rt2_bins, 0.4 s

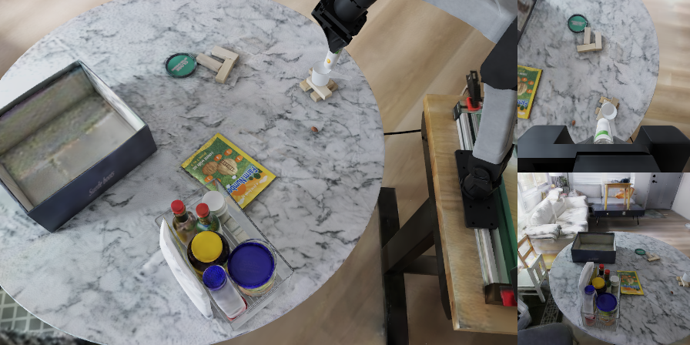R 345 -246 193, 40 -22 -89, -45 -89 1, 31. Camera 468 454 905, 4 -46 -89, -100 -7 -1

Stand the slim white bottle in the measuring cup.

0 130 119 112 128 131 125 163
